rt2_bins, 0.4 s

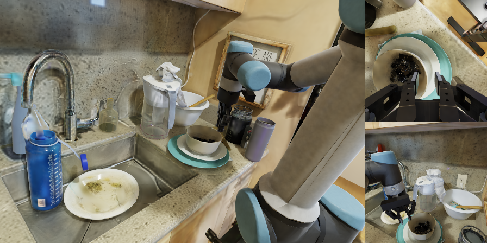R 401 -162 341, 6 -14 -99, -68 72 -14, 28. Camera 36 528 666, 57 -72 -41, -72 -67 18

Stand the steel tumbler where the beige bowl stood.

0 83 66 162 131 150 170 173
